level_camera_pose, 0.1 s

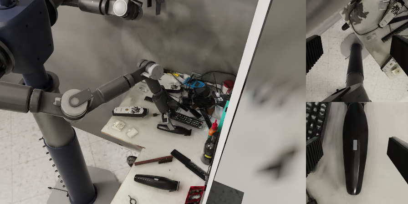R 96 987 812, 39 92 -8, -22 1 -98, 73. L 3 653 1223, -2 100 -1, 49 0 -87, 75. Camera 1057, 0 72 69, 100 0 0
R524747453539592492478501402073 L501663556498600499549500413075

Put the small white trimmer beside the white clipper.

R522736444540591491477501403075
